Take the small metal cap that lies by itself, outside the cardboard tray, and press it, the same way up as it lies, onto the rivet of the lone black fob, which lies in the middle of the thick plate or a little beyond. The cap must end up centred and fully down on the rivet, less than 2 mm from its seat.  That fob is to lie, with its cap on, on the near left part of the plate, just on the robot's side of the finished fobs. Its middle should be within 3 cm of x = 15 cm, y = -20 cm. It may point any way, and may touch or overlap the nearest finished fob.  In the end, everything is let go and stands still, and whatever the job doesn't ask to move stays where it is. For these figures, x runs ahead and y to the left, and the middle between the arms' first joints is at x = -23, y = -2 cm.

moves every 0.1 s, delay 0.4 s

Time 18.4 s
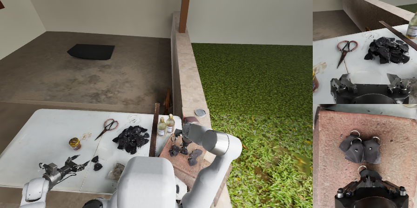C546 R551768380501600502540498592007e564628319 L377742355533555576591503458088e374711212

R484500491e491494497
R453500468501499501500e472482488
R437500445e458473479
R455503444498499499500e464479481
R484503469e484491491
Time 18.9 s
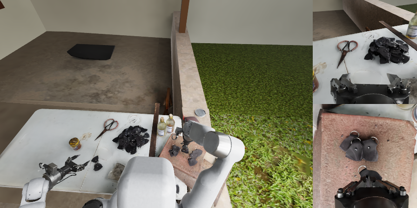C546 R551765379500600502540498591007e563625316 L377742355533555576591503458088e374711212

R498501492
hold
hold
hold
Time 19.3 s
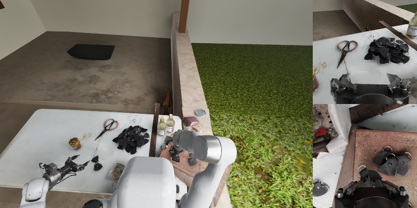C546 R533765362500600503540498592007e552618310 L377742355533555576591503458088e374711212

R501506500
R500512500
R499511498e515508508
R499511498e518509508
R498513499
R499511498
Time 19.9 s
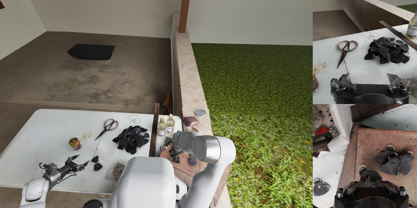C546 R533767362501600503540497592007e552618310 L377742355533555576591503458088e374711212

R499508499
R499504499
R499502499e507503501
R499500500500500501512e508502500
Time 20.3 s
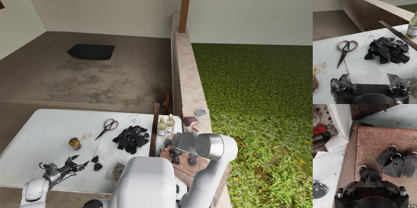C546 R533771361501600503540497592007e555621314 L377742355533555576591503458088e374711212

R499500499500500500512
R499498499500499500509
R499495500
R499479500
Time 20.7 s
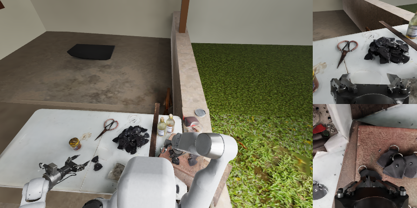C546 R533773361501600503540497592008e556622315 L377742355533555576591503458088e374711212

R500465500
R507455502
R512452502
R510470504
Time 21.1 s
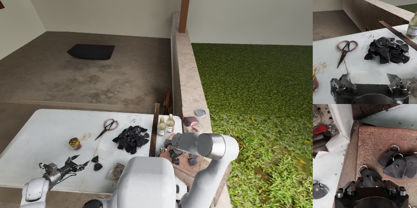C546 R533770361500600502539498592018e557621313 L377742355533555576591503458088e374711212

R503490504e496496492
Re496499500
hold
hold
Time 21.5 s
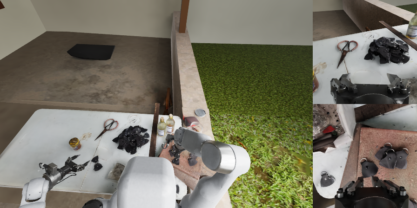C546 R535754360500600502539498592018e557615301 L377742355533555576591503458088e374711212

hold
hold
hold
hold
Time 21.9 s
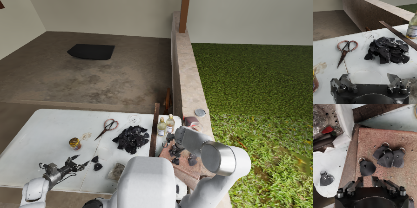C546 R536753361500600502539498592018e557614299 L377742355533555576591503458088e374711212

hold
hold
hold
hold
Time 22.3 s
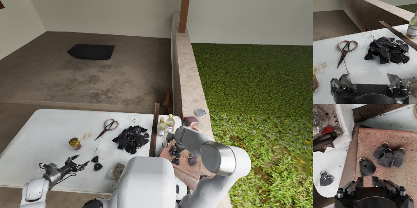C546 R536753361500600503539498592018e557614299 L377742355533555576591503458088e374711212

hold
hold
hold
hold
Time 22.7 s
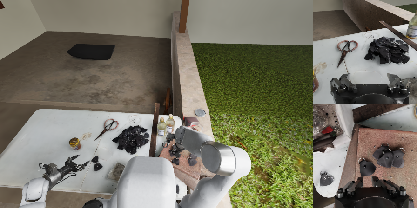C546 R536753361500600503539497592018e557614299 L377742355533555576591503458088e374711212

done
